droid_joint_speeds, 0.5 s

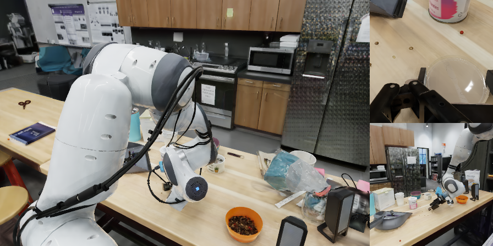R joints -15 24 16 -137 126 143 14, 544 102 9, 60 56 -57, 68 -73 0, 78. Camera -152 -312 679, 80 42 -43, 45 -89 -3

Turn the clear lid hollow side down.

[0.04, -0.29, 0.00, -0.10, -0.13, 0.07, -0.40, 0.58]
